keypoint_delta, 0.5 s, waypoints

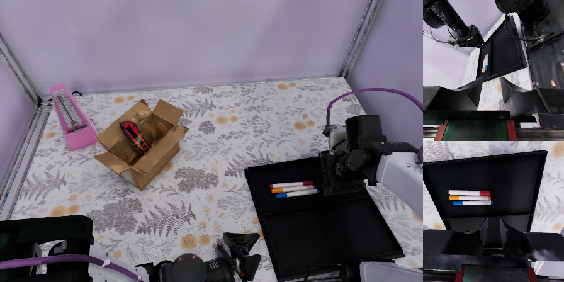R 296 643 371, -4 90 44, 99 -1 11, 32. L 87 621 213, 92 16 35, 12 75 -65, 44. Camera 718, -1 77 64, 100 1 0

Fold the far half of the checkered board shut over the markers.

R644518387490490513489490521 L500500500499497503500504497
